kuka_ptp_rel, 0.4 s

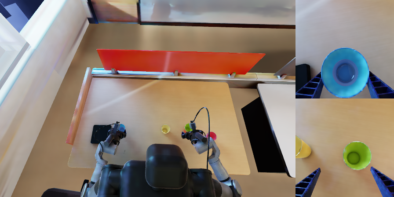R joints 4 -47 5 -130 -36 69 -73, 358 -286 151, 58 14 -80, 23 -97 0, 102. L joints 14 30 -1 -121 27 51 90, 364 285 105, 70 -14 -70, -20 -98 0, 72. Camera 48 41 1337, 45 2 -89, 4 -100 0

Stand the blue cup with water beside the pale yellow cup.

R: PTP_REL {A1 0.84, A2 -2.12, A3 -3.12, A4 1.77, A5 -4.11, A6 -0.57, A7 -1.52}
R: GRIP(103.0)
L: PTP_REL {A1 -9.10, A2 -1.74, A3 -11.20, A4 2.02, A5 -1.18, A6 3.16, A7 4.74}
L: GRIP(31.9)
